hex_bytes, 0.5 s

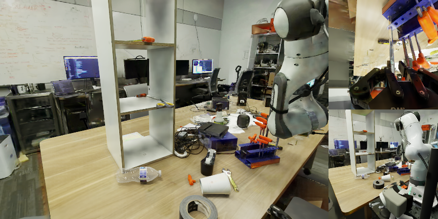R 605 334 810, 35 70 62, -86 -1 51, 21. Camera 536, 0 28 96, 100 0 0

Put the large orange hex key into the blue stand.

7AF80C84D81B8A67CDBD0
